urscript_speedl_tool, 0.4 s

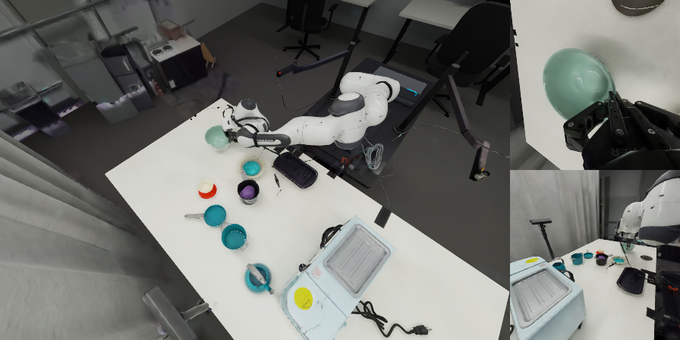R -154 906 765, -35 92 17, 83 39 -40, 4. Camera 990, -1 85 53, 100 1 0

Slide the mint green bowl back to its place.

speedl(in_tool([0.000, 0.000, -0.001, 0.00, 0.00, 0.00]), a=5)
rq_move(242)
